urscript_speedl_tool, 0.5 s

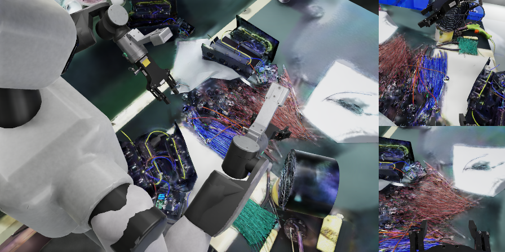R 228 807 468, 46 60 65, 83 -3 -56, 70. L -56 836 582, 59 64 -49, -53 -14 -83, 40. Camera 973, 0 87 49, 100 0 0

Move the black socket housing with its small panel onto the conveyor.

speedl(in_tool([0.000, 0.000, 0.000, 0.00, 0.00, 0.00]), a=5) # right
rq_move(0) # right
speedl(in_tool([0.069, 0.124, 0.139, -0.80, -0.16, 0.54]), a=5) # left
rq_move(112) # left
